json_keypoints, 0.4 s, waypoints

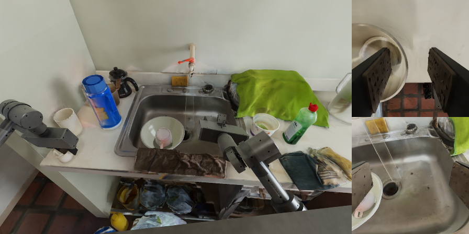R 522 -201 168, 86 -15 -49, -23 -96 -12, 75. L 524 411 53, 17 -3 -98, -17 -99 0, 35. Base. Head -6 45. Camera 84 -7 657, 70 -6 -71, -9 -100 -1
{"right": {"points": [418.7, -183.9, 226.8, 533.1, -155.7, 174.3, 511.1, -246.9, 162.6]}, "left": {"points": [503.5, 414.7, 171.4, 519.6, 383.4, 53.4, 529.1, 437.7, 53.1]}, "base": [0.0, 0.0, 0.000], "head": [-0.103, 0.786]}

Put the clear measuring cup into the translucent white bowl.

{"right": {"points": [418.8, -184.0, 226.9, 533.3, -155.5, 174.4, 511.0, -247.3, 162.5]}, "left": {"points": [504.3, 415.5, 166.3, 523.4, 401.5, 48.3, 526.8, 421.2, 48.2]}, "head": [-0.104, 0.785]}
